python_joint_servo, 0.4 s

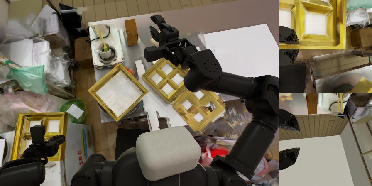R joints 80 -146 -99 -116 -17 56 20, 623 39 491, 80 47 -37, 42 0 91, 40. L joints 69 21 88 -150 63 83 -24, 103 498 194, 37 3 -93, 7 -100 0, 8. Camera 155 69 1102, 23 1 -97, 5 -100 0
right.servo_j([1.400, -2.550, -1.722, -2.018, -0.300, 0.985, 0.351])
right.gripper.move(0.040)
left.servo_j([1.203, 0.364, 1.535, -2.626, 1.101, 1.445, -0.414])
left.gripper.move(0.008)

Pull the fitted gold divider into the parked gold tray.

left.servo_j([1.189, 0.452, 1.513, -2.608, 1.095, 1.434, -0.378])
left.gripper.move(0.000)
